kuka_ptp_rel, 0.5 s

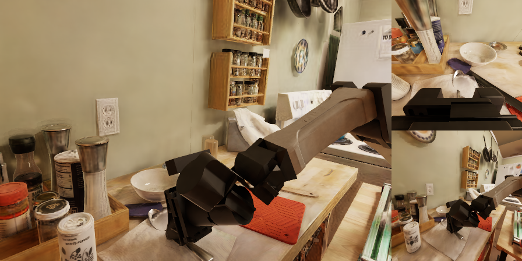R joints 63 147 118 -21 52 44, 370 476 17, 88 0 -47, -1 -100 -3, 23. Camera 59 759 336, 66 -71 -23, -73 -68 3

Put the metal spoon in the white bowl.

PTP_REL {A1 -0.11, A2 -0.12, A3 -0.21, A4 0.16, A5 -0.07, A6 -0.14}
GRIP(23.1)
